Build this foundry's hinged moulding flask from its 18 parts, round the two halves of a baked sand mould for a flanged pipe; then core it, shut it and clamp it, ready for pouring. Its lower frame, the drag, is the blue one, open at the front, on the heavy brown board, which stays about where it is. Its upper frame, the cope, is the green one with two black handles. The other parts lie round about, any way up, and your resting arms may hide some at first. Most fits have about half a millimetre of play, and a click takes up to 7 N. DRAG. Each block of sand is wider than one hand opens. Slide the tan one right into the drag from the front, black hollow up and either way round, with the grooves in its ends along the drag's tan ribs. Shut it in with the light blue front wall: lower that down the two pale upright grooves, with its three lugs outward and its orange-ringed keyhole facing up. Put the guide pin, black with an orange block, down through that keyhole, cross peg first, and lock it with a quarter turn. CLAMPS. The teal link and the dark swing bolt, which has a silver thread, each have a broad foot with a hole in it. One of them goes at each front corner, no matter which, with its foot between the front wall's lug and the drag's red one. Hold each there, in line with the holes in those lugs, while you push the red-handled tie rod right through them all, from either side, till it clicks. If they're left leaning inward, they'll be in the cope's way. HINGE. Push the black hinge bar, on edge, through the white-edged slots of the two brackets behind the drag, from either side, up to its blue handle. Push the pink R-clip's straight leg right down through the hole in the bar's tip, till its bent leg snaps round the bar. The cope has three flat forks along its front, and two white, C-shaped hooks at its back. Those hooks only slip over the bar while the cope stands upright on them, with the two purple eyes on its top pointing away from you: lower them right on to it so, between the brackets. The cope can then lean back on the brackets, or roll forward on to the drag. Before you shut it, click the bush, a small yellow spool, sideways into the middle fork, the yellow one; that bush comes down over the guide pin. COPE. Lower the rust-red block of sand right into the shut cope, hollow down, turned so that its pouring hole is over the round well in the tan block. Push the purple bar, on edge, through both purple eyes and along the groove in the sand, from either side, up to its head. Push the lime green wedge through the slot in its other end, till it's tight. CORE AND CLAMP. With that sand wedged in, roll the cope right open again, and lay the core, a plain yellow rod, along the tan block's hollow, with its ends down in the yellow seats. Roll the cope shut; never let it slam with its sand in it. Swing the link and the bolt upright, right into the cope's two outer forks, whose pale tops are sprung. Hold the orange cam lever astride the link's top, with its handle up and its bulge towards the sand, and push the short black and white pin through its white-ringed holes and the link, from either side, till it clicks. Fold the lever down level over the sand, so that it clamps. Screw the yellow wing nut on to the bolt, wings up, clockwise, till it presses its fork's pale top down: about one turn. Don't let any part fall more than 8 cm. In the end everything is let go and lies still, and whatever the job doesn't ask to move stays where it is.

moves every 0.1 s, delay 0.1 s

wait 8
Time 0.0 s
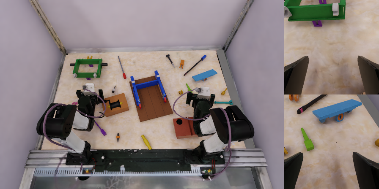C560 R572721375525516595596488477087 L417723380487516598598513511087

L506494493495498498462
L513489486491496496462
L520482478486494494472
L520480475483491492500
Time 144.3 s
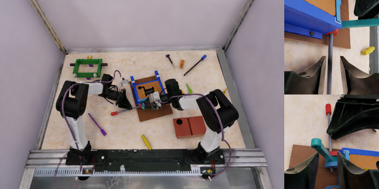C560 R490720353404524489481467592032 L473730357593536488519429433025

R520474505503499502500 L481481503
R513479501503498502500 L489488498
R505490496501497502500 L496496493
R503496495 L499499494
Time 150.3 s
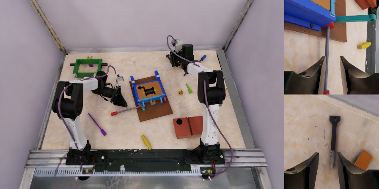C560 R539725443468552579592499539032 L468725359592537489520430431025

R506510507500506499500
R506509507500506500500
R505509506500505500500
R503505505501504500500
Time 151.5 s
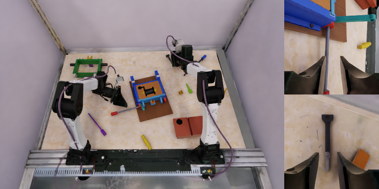C560 R541728445473553581594498533032 L468725359592537489520430431025

hold
R496505505497499499500
R494509510495499498500
R493515513493499497500
R493525505490499497500
R493533497488499496500
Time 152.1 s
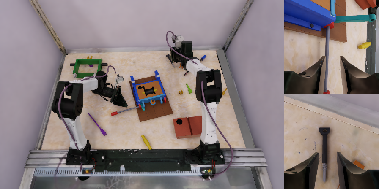C560 R540725451474550582595497532032 L468725359592537489520430431025

R493533493488499497500
R494528494490498497500
R495523494492499497500
R496520495494499498500
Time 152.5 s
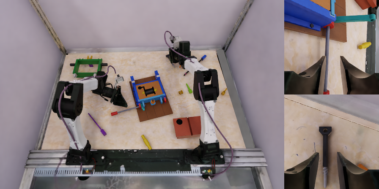C560 R539730452474556579595498532032 L468725359592537489520430431025

R495521495494499498500
R495521496495498498500
R495520495495498498500
R495518493495498498500
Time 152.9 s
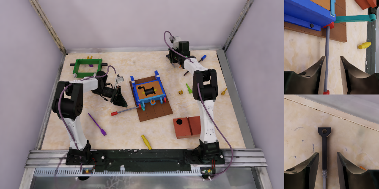C560 R539732453474556579595498532032 L468725359592537489520430431025

R495515493495499498500
R495513493496499498500
R496513493496499498500
R496513493496498498500
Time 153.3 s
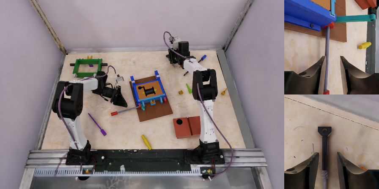C560 R538733453475557578595498532032 L468725359592537489520430431025

R498512494496499499500
R501509496497499499500
R502504498
hold
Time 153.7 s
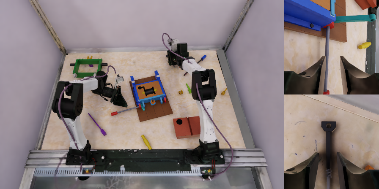C560 R537736452474560576594498533032 L468725359592537489520430431025

R501498501
R501498501
R501498501
R501498501
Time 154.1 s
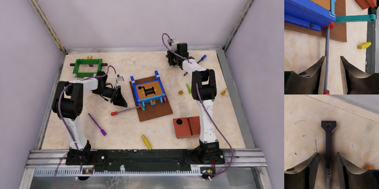C560 R537736451474560576594498534032 L468725359592537489520430431025

R501498500
R501498501
R501498501
R501498501
hold
R500498501501500500468
R500498501501500500468
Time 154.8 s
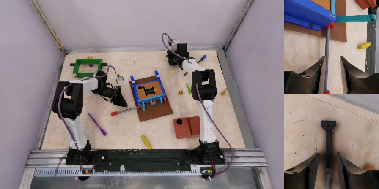C560 R537736451474561575594498534026 L468725359592537489520430431025

R500499501501500500479
R500499501500500500491
R500499501500500500491
R500499501501500500491
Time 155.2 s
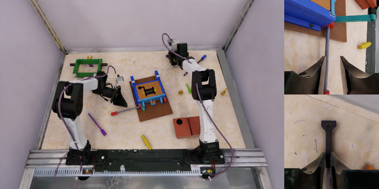C560 R537736451474561575594498534010 L468725359592537489520430431025

R500493500
R500487500
R500476500
R500465500
R500465501
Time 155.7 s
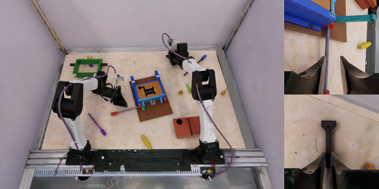C560 R537736451475561575594498534010 L468725359592537489520430431025

R500468501
R500474500
R500475499
R500474501503500501491
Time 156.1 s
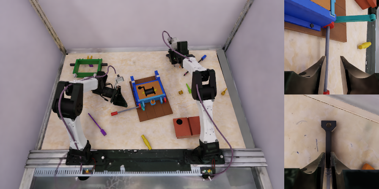C560 R537734451475563574594498534010 L468725359592537489520430431025

R500473502504500501491
R500474502504500501491
R500475503504500501491
R500482503503500500491
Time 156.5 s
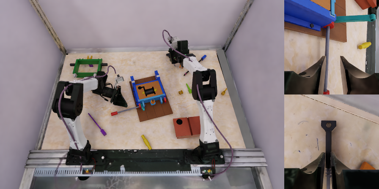C560 R537731451475562574594498534010 L468725359592537489520430431025

R500494501
R500505499
R500512497
R500511498
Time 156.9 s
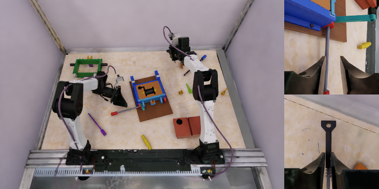C560 R537725452474559577594497534010 L468725359592537489520430431025

R500511498
R500510499
R500509499
R500509499
R500509499
R500509499
R499498489494504504491 L494497497506499499514
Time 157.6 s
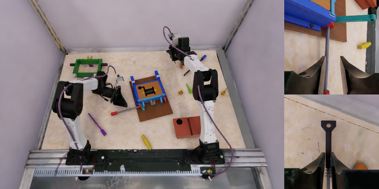C560 R537725452474559576594497534010 L468725359592537489520430431025

R497487479490507507491 L488494495512498498514
R497483475489508508491 L486493492513498498511
R495471468487511511491 L481488492520497497500
R493458463487513513491 L479486495526497496500
